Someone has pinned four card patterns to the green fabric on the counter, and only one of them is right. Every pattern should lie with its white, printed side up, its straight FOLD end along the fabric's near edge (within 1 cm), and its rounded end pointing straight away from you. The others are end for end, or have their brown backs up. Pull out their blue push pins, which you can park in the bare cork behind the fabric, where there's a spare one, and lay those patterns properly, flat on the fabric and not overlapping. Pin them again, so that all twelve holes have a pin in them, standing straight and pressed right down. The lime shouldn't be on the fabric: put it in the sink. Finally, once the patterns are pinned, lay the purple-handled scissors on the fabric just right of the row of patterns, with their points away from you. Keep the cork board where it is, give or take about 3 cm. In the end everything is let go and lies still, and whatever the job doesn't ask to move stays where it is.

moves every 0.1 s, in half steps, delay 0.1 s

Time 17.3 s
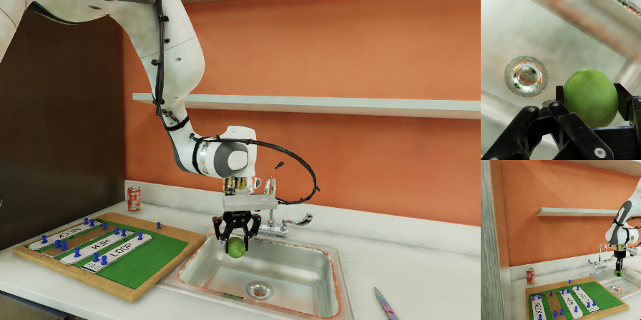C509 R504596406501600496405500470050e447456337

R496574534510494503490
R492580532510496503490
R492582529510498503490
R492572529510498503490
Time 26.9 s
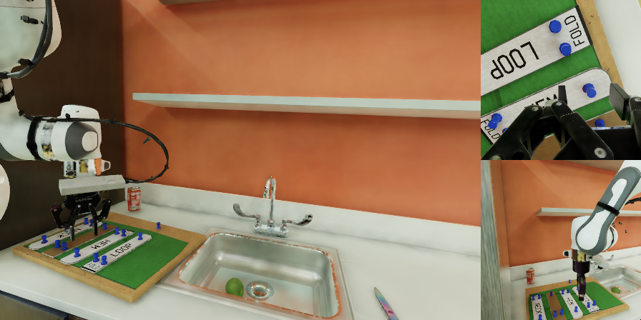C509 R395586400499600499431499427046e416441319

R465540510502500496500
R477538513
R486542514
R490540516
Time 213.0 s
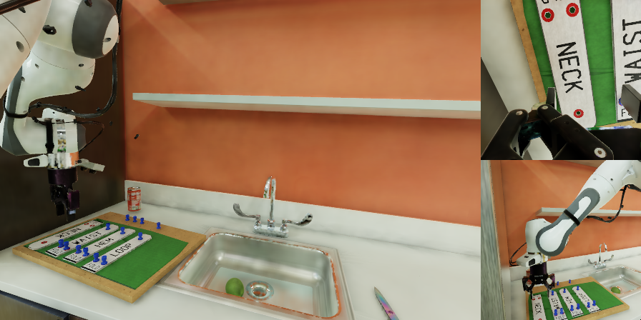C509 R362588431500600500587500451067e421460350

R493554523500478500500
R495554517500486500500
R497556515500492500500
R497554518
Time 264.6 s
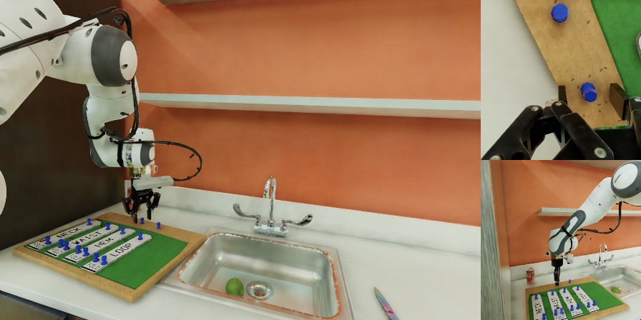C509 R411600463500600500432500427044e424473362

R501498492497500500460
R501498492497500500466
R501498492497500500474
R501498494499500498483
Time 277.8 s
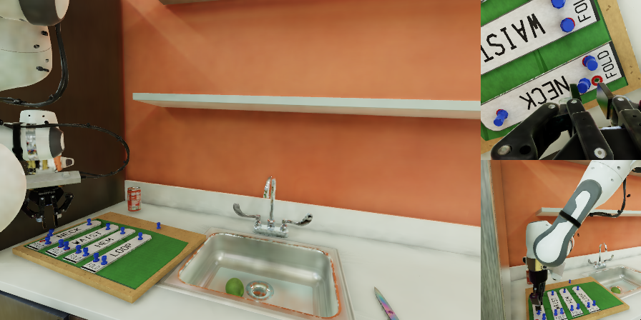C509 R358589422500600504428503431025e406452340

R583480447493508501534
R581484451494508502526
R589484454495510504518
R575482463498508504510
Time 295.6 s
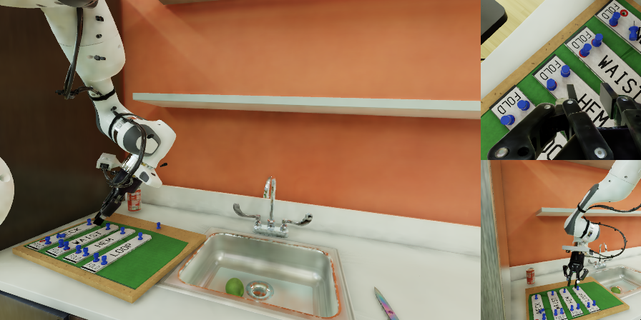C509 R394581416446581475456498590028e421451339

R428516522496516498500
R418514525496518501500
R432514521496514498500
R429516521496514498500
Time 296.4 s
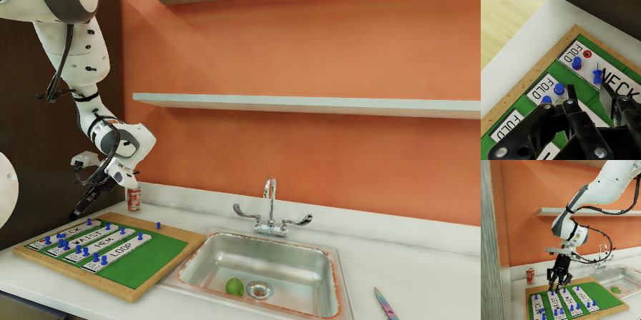C509 R371581423439576478464498593028e416454344

R444528517498514497500
R450530517498514497500
R463540512496512495500
R476546509496510495500
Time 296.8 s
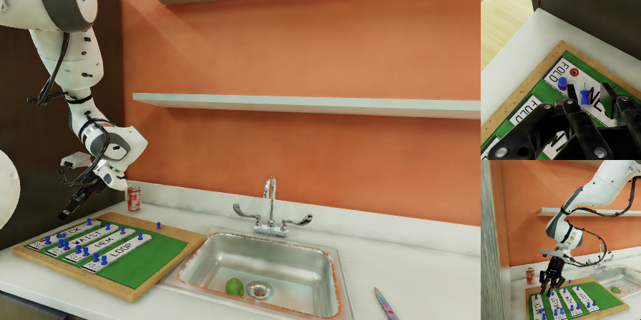C509 R363582425437575480467498594028e414456346

R487548506498510494500
R495540504498508494500
R498536501499506493500
R498532501499506493500
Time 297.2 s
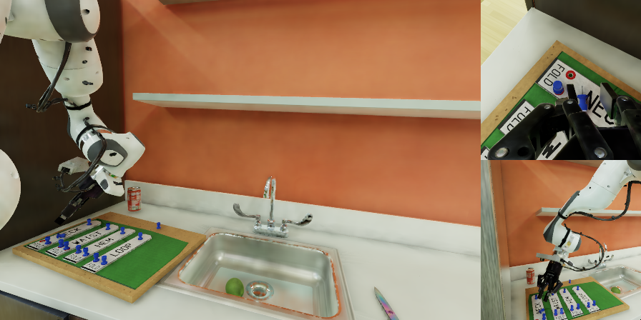C509 R361586426436574480469499595028e414459349

R500532500501506494500
R499534498501506494500
R500536497501504494500
R500532497501504494500
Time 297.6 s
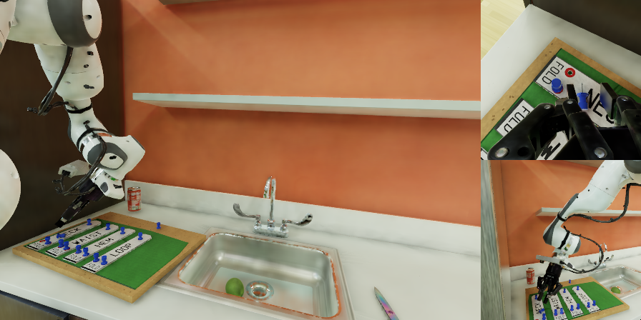C509 R361589426436574480469500595028e413460350

R502526499502504493500
R500520500502504493500
R500516497502504493500
R500514497502504493500
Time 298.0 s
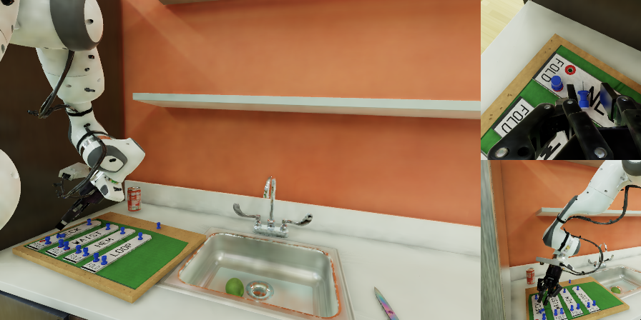C509 R361591426436574480470500595028e413461352

R500514497502504493500
R501514494
R501510492
R503506490
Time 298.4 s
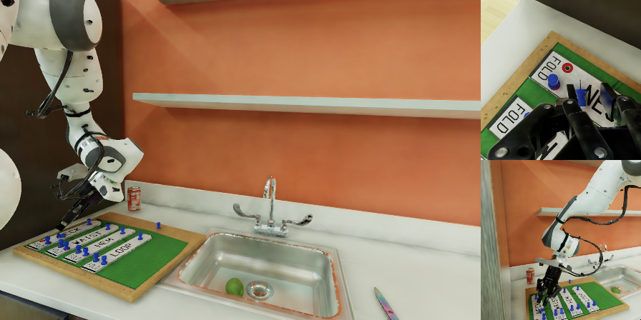C509 R361593427438576481470499595028e413461352

R502500493
R502496496
R502494499
R502494499
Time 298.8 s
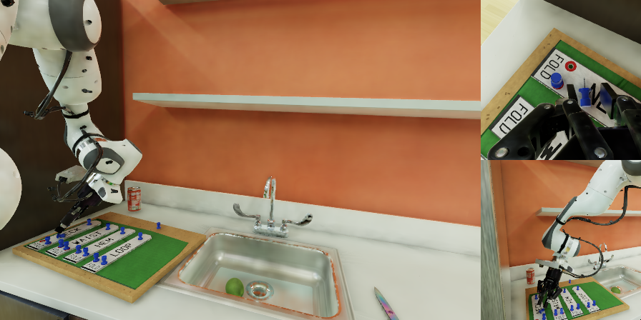C509 R361594426438576481471500596028e412461352

R502494499
R502494499
R502494499
R502494499
R500496497
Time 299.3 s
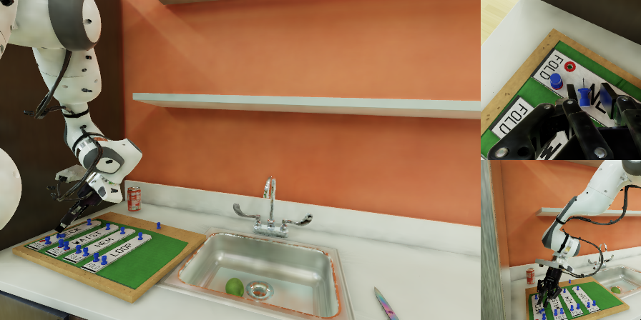C509 R361593426438576482471500596028e412461351

R500498497
hold
hold
hold
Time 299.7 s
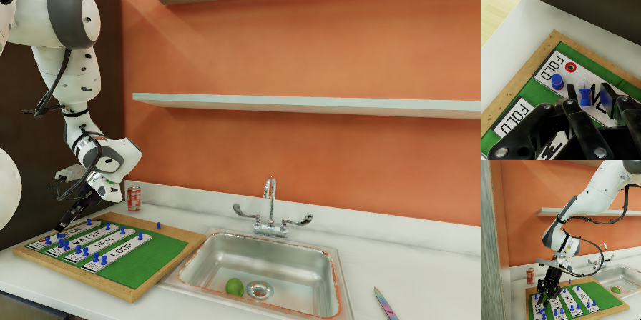C509 R361593426438576482471500596028e412461351

hold
R500510500
R500518500498498501500
R500522503
R500526503
R499530506
R499528508
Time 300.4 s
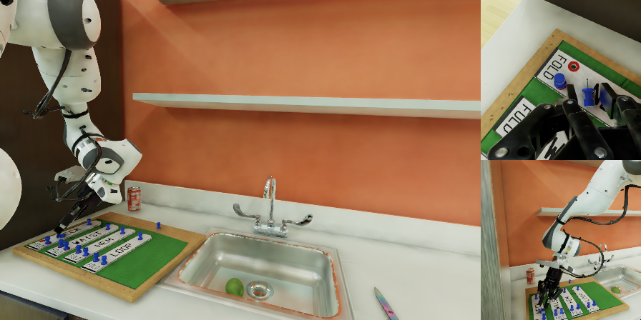C509 R361594425438576481471501596028e412461351

R497528510
R497526512
R498522514
R497520515
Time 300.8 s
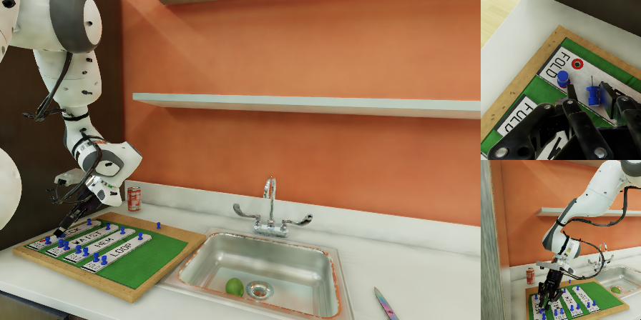C509 R361596424438576480471502596028e412462352

R497518515504496502500
R497516515504496502500
R495516517504496502500
R495518517504496502500
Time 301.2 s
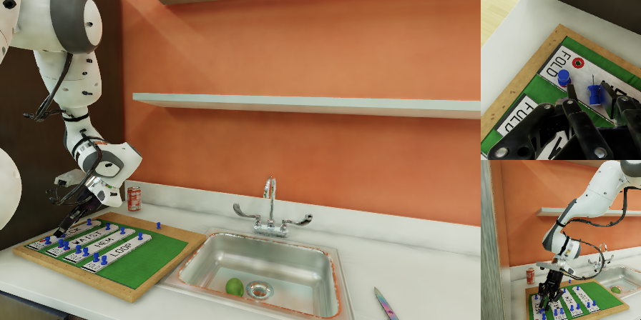C509 R361596424439576480471502596028e412462353

R497516515504496502472
R497514512502498503472
R497508510501498502475
R498504507501500502483
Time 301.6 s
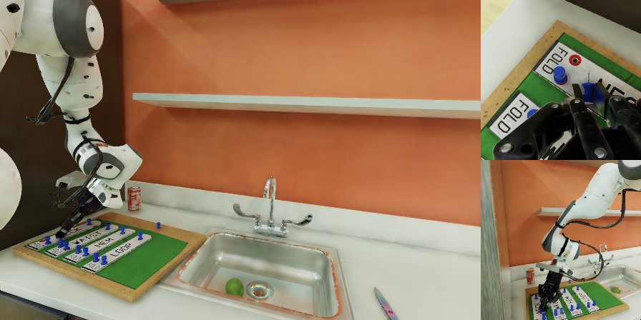C509 R361598425438576480470501595014e412463354

R499504506501500502488
R500504503501500502488
R500504500500500500488
hold
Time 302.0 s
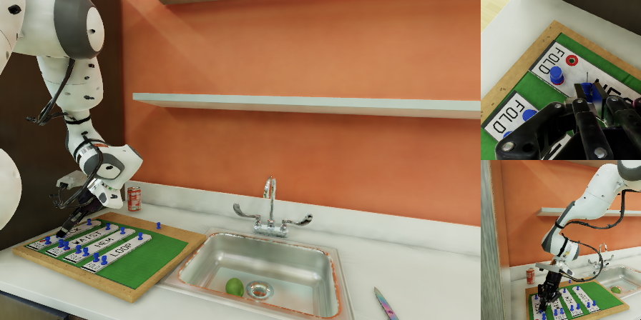C509 R361598426438576481470500595012e412464354

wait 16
R502482499
R502462499
R503418500500498497490
R506376501
R526374500503484488490
R543388493504470479490
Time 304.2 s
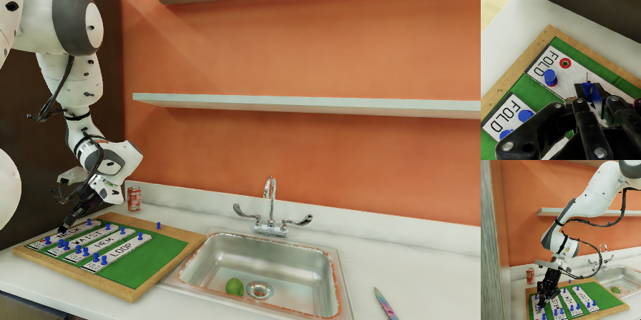C509 R361591429439577482469498595012e412462352

R561420490503460472490
R567450490505458468490
R569468494507456467490
R567476495508456468490
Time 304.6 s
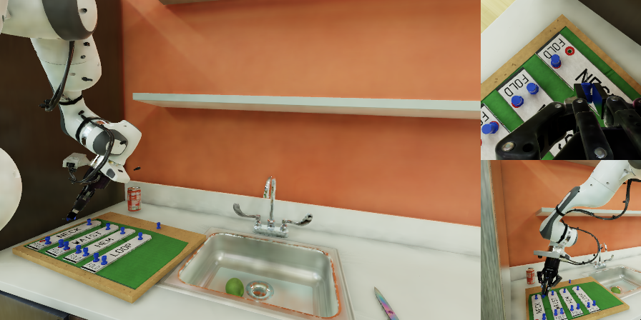C509 R369584430455586477450498587012e412458348

R567474495511456468490
R569472496512454470490
R570472498515452470490
R571470499516452472490
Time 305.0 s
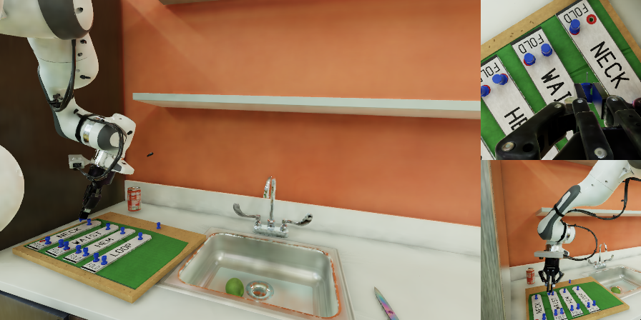C509 R376585432471593475435500576012e411458348

R572468501520452474490
R575468504523454474490
R575468501526454474490
R576468496527454476490
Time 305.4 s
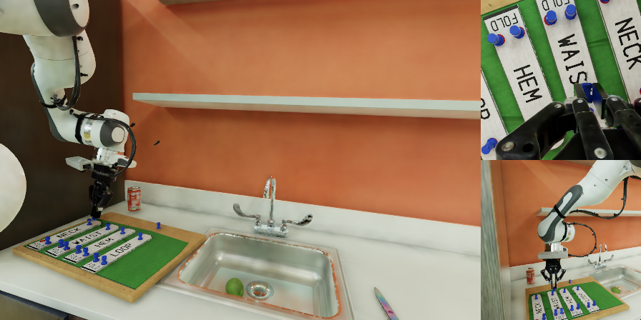C509 R385585435488597480420502560012e410457347

R575468491528452478490
R577468490528452480490
R577466487529452482490
R577466487530454483490
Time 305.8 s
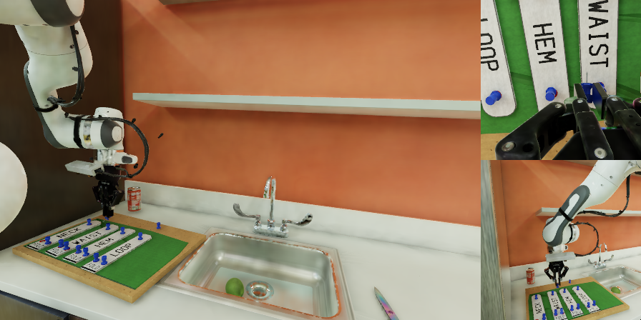C509 R394585438500600494408503540012e410455344

R577466487532454485490
R576468486530454486490
R573468485531452488490
R574468487531452491490
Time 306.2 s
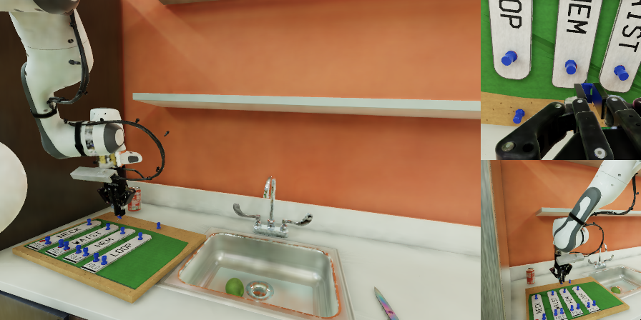C509 R404585441506599513401504516012e413451339

R574468487532454492490
R577468487531454493490
R577470487532454495490
R572470488532454495490
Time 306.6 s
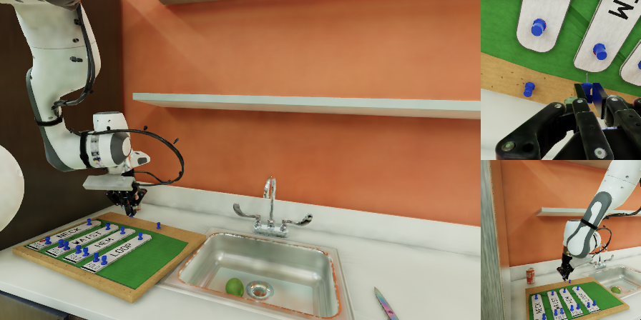C509 R412585443504596529400505497012e416450338

R564472487530456499490
R547472485522468498490
R544474488520470499490
R534476491516476498490
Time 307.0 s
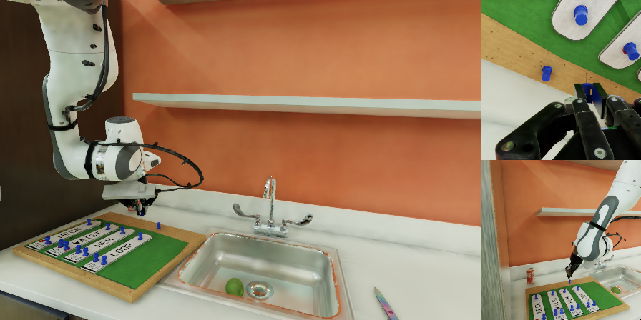C509 R420583443496590543403507477011e427450337

R536484494518472501490
R533488494516476500490
R543492499520468502490
R552494502524462504490
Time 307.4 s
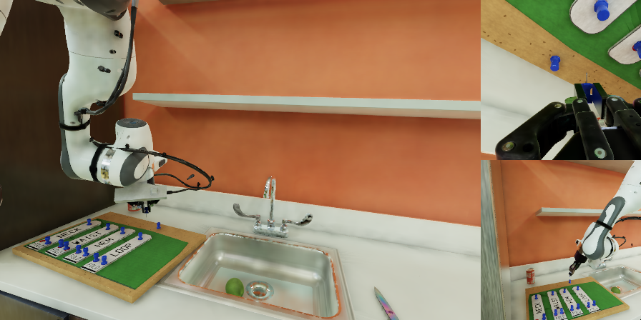C509 R424581444490586549405507468011e438451335

R559496504528456506490
R562500507529454510490
R557500511530452512490
R552500517531452516490
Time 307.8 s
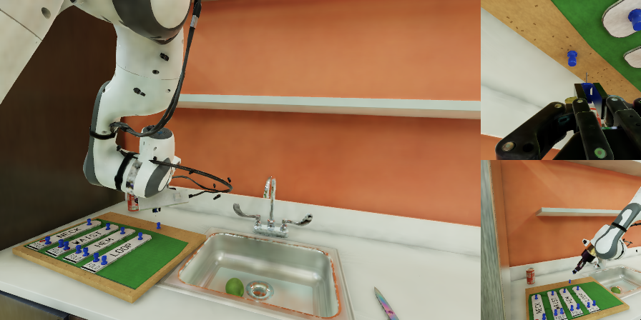C509 R432580444477579556413509452011e462460329

R546504519529450518490
R541508519525450518490
R534512517523452520490
R518530513518460516490
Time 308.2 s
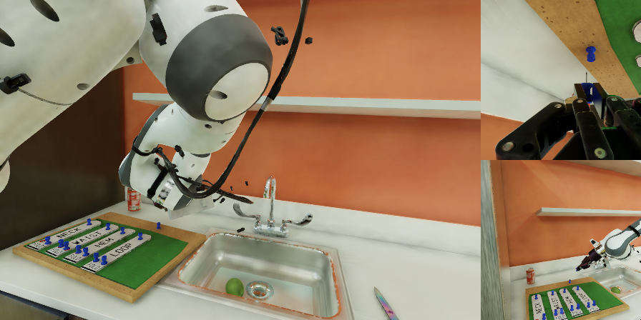C509 R443579447457567560425511435011e489484314

R503546510514468512490
R484562502507476505490
R472566497500480500490
R473564491496484495490
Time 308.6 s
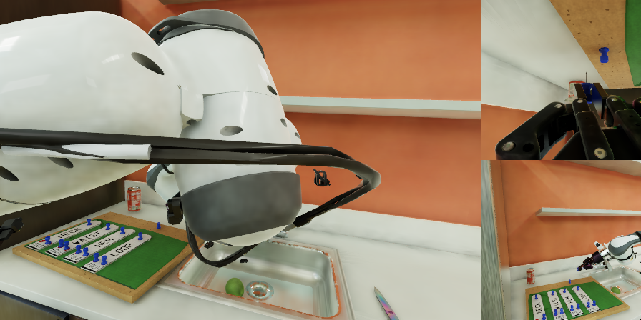C509 R446583450447557562429511430011e499504307

R478562485493486491490
R482560484491486489490
R483558482493486488490
R483556482492486486490
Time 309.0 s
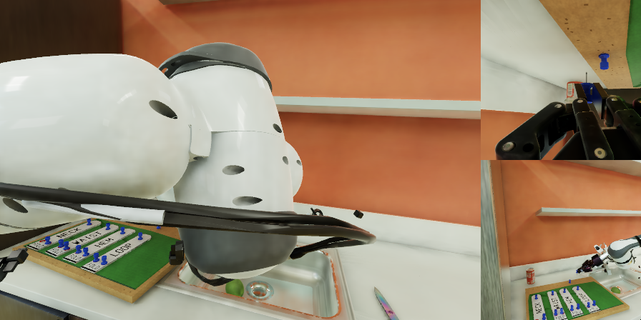C509 R446586450445556562430510429011e500510307

R482554481492488486490
R482552481490488487490
R483550482493488488490
R483548482493488488490
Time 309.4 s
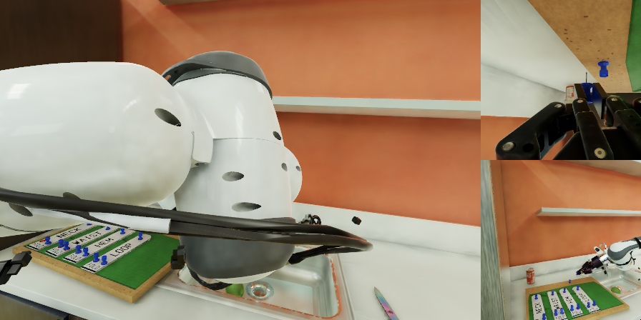C509 R446589450445556562430510429011e500511308

R483546482493488488490
R483542482493488488490
R483538482493488488490
R483536482493488488490
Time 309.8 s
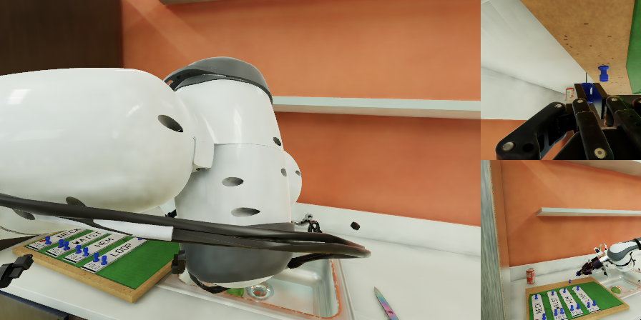C509 R446590450445556562430510429011e500512308

R485534481493488488490
R485534481493488488490
R486530483491490489490
R492522486493492491490
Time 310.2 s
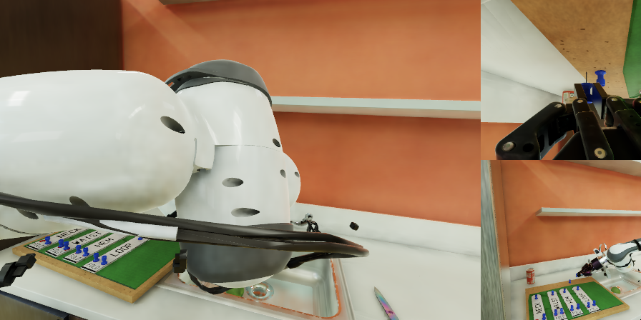C509 R444593449445557560432511427011e500512309

R500512490494496492490
R505504491495498494490
R507500492
R503498495
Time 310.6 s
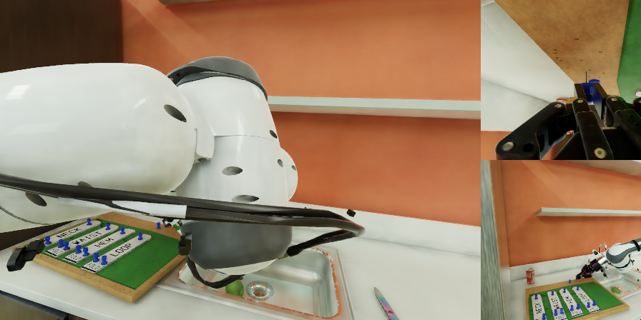C509 R443595448445561557435512425011e499511311

R499498496
R495500497
R493500498
R493500498
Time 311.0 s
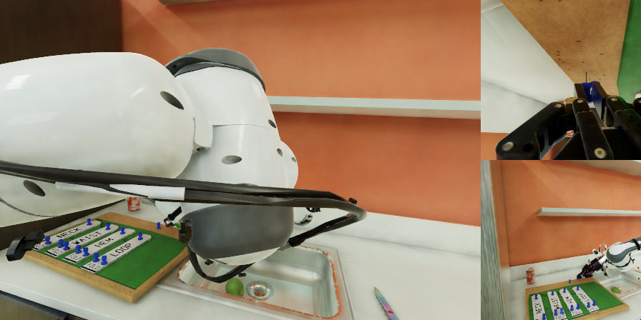C509 R444595448446562557435512425011e499509311

R496498501
R497496502
R500496503
R500496503
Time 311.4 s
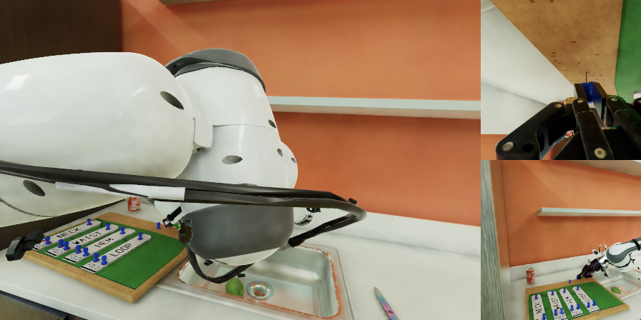C509 R444595447446562556435511425011e499509311

R500496503
R500496503
R500498503
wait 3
R500500503
hold
R500502503
hold
hold
R501504502
R503504500
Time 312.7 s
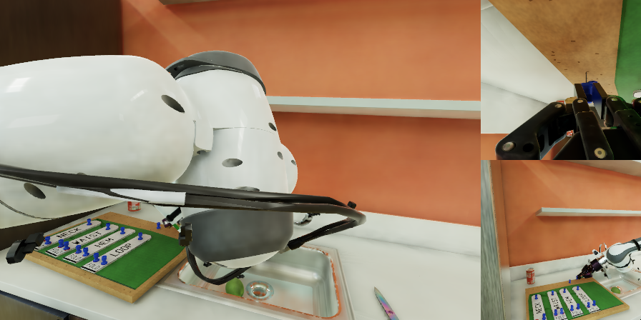C509 R443595448445561557434511425011e499510311

R503506500
R503506500
R503506500
R503506500
R503506500
R501506502
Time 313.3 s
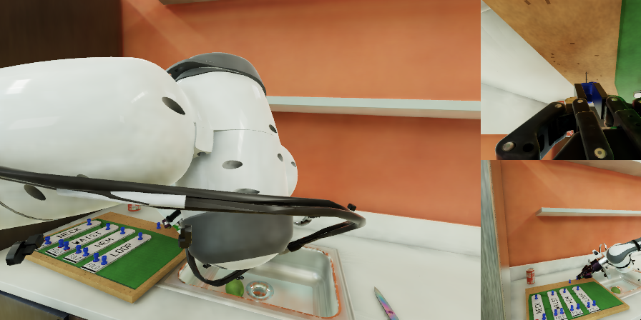C509 R443596448445561557434511425011e499510311

R501504502
R501504502
R500504503
R500504503
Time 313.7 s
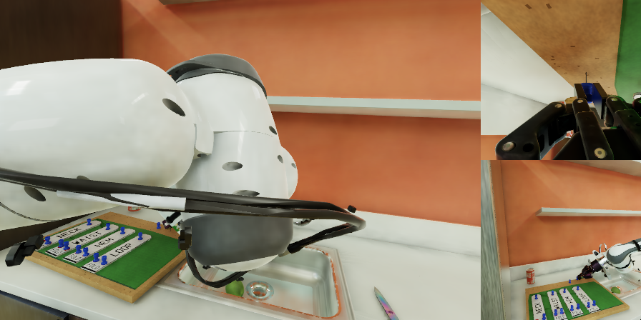C509 R444596448445561557435511425011e499510311

R501506502
R502510503
R502514503
R502516503
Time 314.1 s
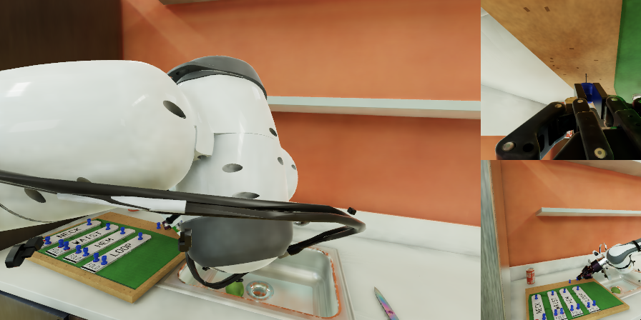C509 R443597447445561557435511425011e499511311

R502518506
R501514504
R501510504
R501506504
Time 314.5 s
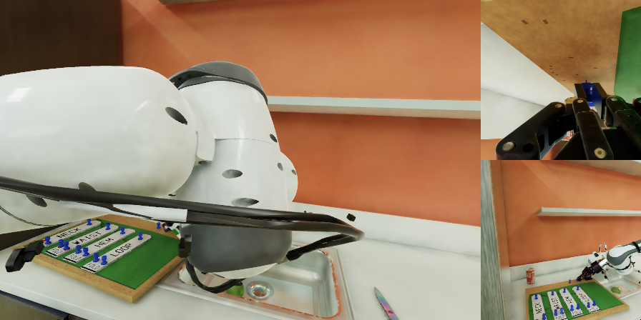C509 R444599447445561557435511425011e499512311

R501504504
R501502504
R501502504
R501500504
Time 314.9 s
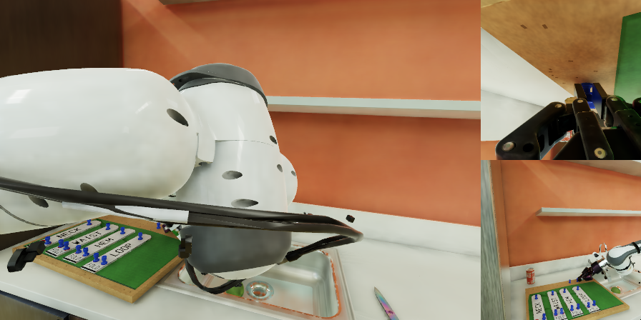C509 R443599447445561557435511425011e499512311

R502500506
R504498505
R504498505
R504498505
R504498505
R504498505
R502496503
R501496504
R501496504500500500529
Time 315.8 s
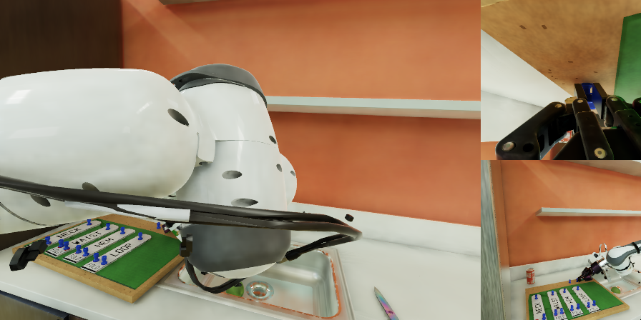C509 R443600447445561557435511425011e499512311

R501496504500500500529
R501496504500500500528
R495498497500500500520
R491498489498498501512
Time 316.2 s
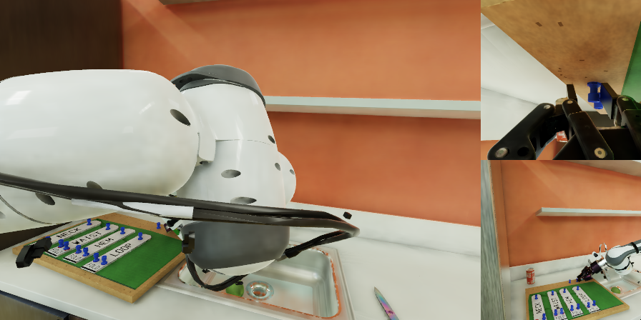C509 R445599449446561558434512426032e499512312

R490500485
R492500483
R492500483
R493500485
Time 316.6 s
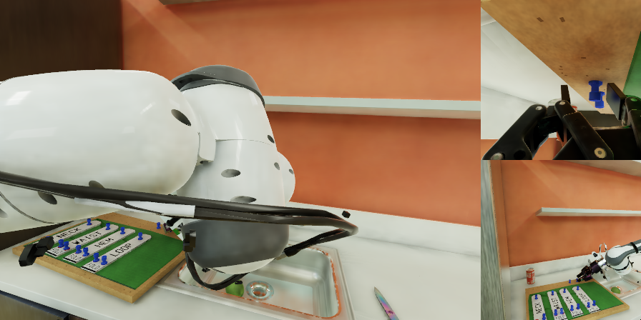C509 R444599450446561558434512426040e499512313

R497500487
R501500489
R504500492
R501502494
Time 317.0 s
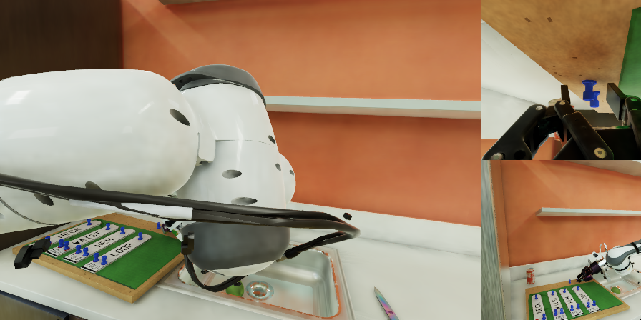C509 R443599448445561558434512425040e499512312

R500486497
R498470501
R498444501
R500424500
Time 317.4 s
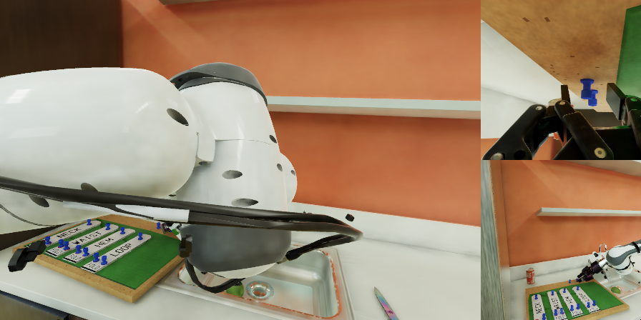C509 R443597448445560558435512425040e499511310

R502424499
R502432496
R502458496491502495505
R502480496487504490505
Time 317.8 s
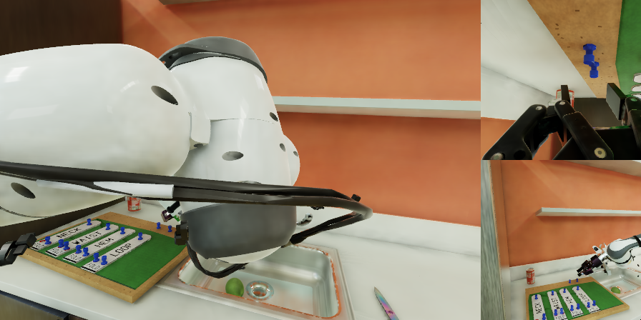C509 R443587448445561557435512425041e498505309

R502496499477506480500
R500502503469506474500
R501508507461508464500
R505508509456508458500
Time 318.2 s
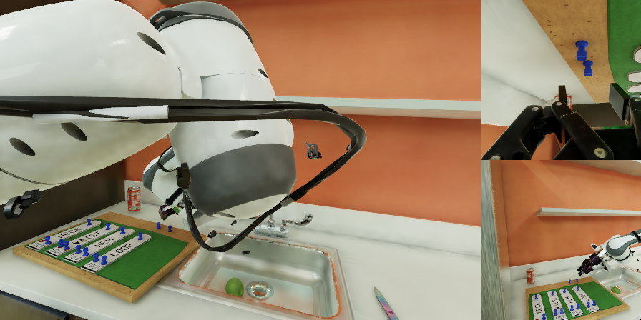C509 R442587447449568552435508425045e495496312

R513506513455508454500
R519500518456508451500
R523498520458510451500
R523496520460510453500
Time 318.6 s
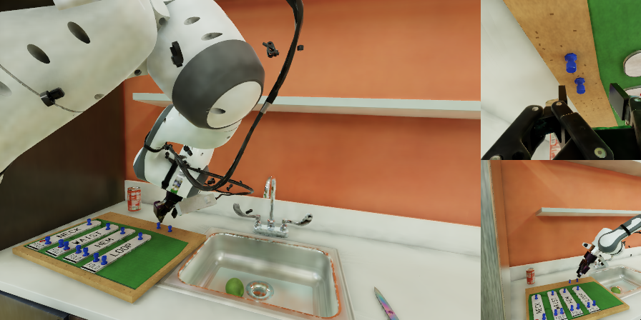C509 R440589446466588533435503424045e481477326

R519496518461508454500
R517496518461508457500
R512496518463506460500
R509498521464506465500
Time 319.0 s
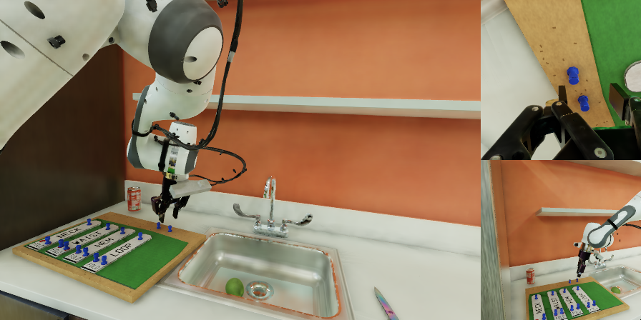C509 R441590446484597516433501426045e468468335

R506512521472504471500
R505528519477504477500
R507540518486502486500
R508546517494500492500
